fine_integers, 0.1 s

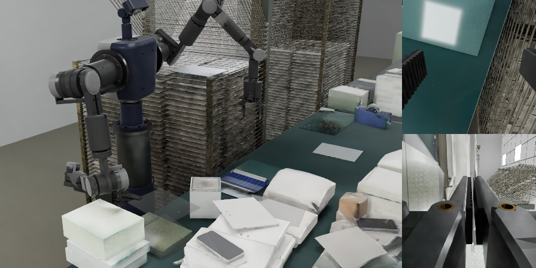R 178 -306 109, 100 -6 0, 0 1 100, 2. L 461 408 260, 1 -2 -100, -100 2 -1, 75. Camera 943 -1677 951, -32 88 -34, 94 34 0
17814,-30564,10888,12343,11683,11599,201,46126,40836,26003,21901,-22396,331,7480

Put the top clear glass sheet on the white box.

19992,-28457,13409,12039,12227,12294,0,46129,40839,26003,21897,-22380,345,7480
